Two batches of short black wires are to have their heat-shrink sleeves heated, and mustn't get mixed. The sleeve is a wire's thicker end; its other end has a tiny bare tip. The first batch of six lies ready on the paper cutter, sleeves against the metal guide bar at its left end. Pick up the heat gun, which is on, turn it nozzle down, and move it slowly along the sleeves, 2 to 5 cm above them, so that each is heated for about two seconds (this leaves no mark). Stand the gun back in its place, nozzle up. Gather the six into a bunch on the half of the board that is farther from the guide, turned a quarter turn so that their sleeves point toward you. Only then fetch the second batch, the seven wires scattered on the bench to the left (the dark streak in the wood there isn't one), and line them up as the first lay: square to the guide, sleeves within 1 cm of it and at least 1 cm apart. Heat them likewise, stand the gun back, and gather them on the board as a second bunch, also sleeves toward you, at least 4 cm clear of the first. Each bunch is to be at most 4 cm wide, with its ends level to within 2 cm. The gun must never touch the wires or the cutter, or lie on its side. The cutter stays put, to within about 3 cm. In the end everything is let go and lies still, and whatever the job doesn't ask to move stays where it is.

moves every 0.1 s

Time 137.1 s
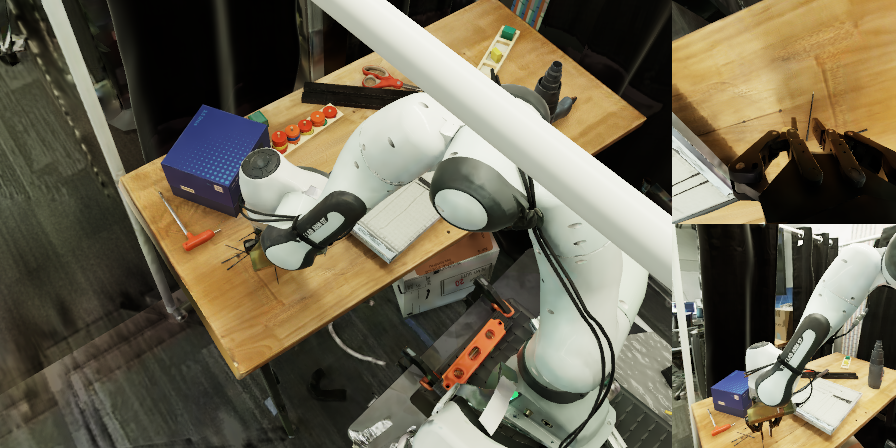C557 R466800420502600501403502474022e547660380

R487518504499506502500
R487511503500503502500
R488508502500502502500
R488508501
R489509501
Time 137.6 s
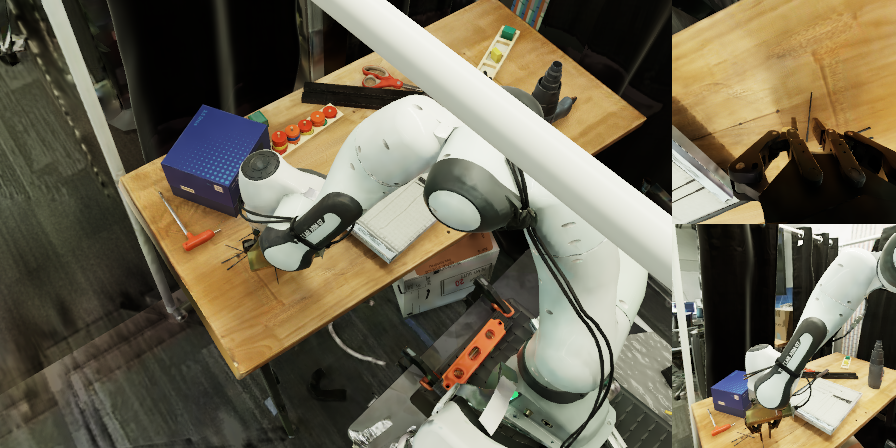C557 R465802421501600500403501477022e546661381

R491509500
R494507501
R497505501
R499501501
hold
